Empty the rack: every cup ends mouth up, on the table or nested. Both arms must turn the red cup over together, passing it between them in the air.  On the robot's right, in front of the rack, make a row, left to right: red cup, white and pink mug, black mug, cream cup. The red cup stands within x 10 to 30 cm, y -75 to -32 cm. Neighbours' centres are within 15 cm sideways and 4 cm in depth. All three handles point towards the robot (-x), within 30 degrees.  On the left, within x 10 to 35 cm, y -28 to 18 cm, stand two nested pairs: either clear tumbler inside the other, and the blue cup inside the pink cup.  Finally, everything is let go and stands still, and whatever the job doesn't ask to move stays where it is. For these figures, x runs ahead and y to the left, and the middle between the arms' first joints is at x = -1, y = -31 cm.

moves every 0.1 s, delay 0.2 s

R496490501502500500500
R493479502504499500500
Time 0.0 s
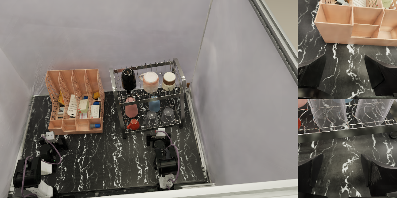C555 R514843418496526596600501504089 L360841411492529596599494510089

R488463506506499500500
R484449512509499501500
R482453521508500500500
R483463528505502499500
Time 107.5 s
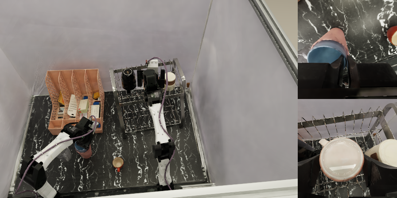C555 R504755462501536593600499499088 L412822390511596527592500461005

R499500505 L502499503
R499499502 L502499502
L501500502
L501500501
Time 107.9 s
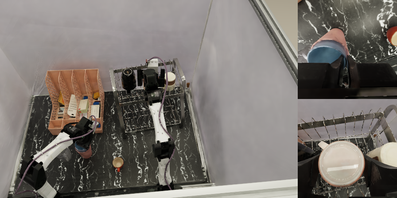C555 R503756464501536593600500499088 L413822390511595528592500461005

hold
hold
hold
hold
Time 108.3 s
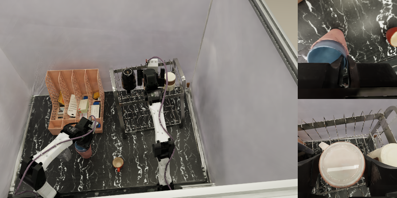C555 R503756464500535594600500500088 L413822390512595528592500461005

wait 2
R500499499500501500460 L500500500500500500529
R500499499500501500460 L500500500500500500529
R500499499500500500460 L500499500500500500526
R500499499500500500460
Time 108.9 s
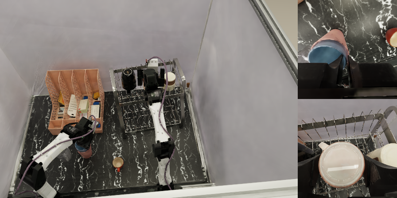C555 R503756464500535594600500500086 L413822391512595529592500462019

R500498499501500500460
R500498499
R500485498506501500490 L498489497
R501472498511501500490 L498478496
R501451495518500501490 L499464494499499498500
R502431492526501501490 L502453494499498496500
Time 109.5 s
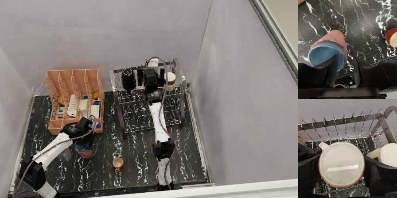C555 R503756464500535594600500500086 L413822390512595529592500462033

R501417485530500504490 L510456494498496489500
R501422484528500505490 L508472492497496491500
R500418478529499507490 L513482492494495487500
R499435482523499506490 L511490494495496490500
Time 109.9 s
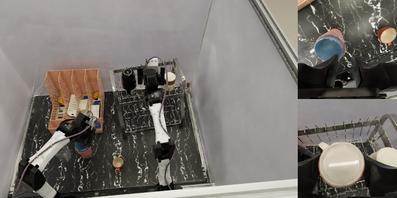C555 R504750465500527596600499500086 L414810391517594531593495463033

R496445480521498508490 L518488498495495485500
R493449477519496510490 L524486502496494481500
R490453470519494513490 L530484504496492476500
R487448463520492516490 L534482507496491473500
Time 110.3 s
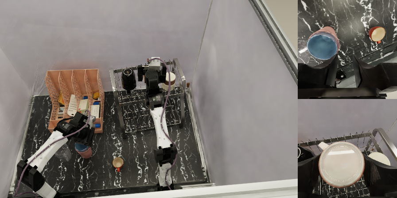C555 R504739461500513599600502500086 L417808389525593526594484469033

R485447456522490519490 L536481507496491471500
R483446452522488520490 L536482506495492471500
R482451449522487522490 L535484505494492471500
R482456449521487522490 L536482506494492471500
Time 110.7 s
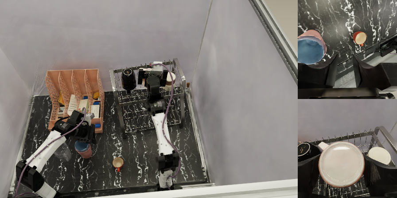C555 R503736453496507600599511504086 L424805390543587526590462479033

R481463450520487522490 L536481507494492470500
R482467452520487522490 L536479508494492470500
R483470454519487521490 L535477509494492470500
R484473455519487521490 L535475510494493470500
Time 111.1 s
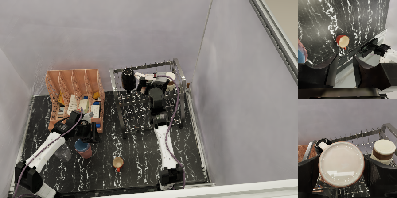C555 R500732440487496599596526513086 L432803391560576525579440491033

R485476456519487521490 L534474510494493469500
R484480457519487521490 L533473510494494469500
R485484458518487520490 L531471510494494469500
R485487460518487520490 L531468510495495469500
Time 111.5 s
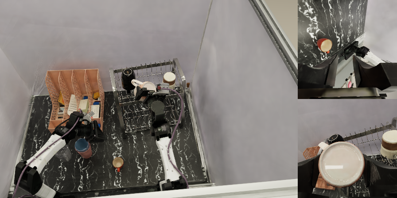C555 R497734429481486597589539523086 L440800392575561526562422504033

R485491461518487521490 L531466509496495469500
R485494462518486521490 L531466509496495469500
R485497463517486521490 L532465509496495468500
R486498464517486521490 L534464508496495468500
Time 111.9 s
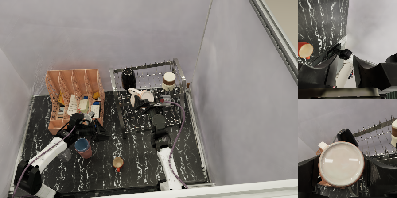C555 R494740420476477594581549533086 L447796396585543530540410516033

R486500464518486522490 L534465508496495469500
R487501463518486522490 L533468509495495470500
R488503463518486522490 L530474510495495473500
R490502462518486522490 L525477509495495476500
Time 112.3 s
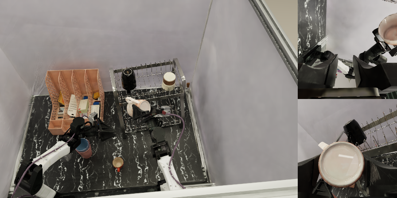C555 R490749413471468590570558543086 L455789397592521533513404524033

R494491468517489519490 L517482507497495482500
R496488469516490518490 L513485505499496487500
R498485470515491517490 L511489504500497491500
R498490470514491517490 L511495503500498493500
